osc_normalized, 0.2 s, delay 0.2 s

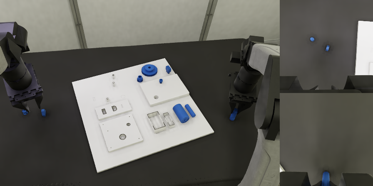R 335 -384 45, 22 -9 -97, -38 -93 0, 13. L 376 220 142, 34 9 -94, 26 -96 0, 26. Camera -121 -5 711, 66 -10 -75, -16 -99 -1

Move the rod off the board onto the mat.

[0.002, -0.004, -0.001, -0.011, -0.001, -0.002, 0.22, 0.000, 0.000, 0.000, 0.000, 0.000, 0.000, 0.29]
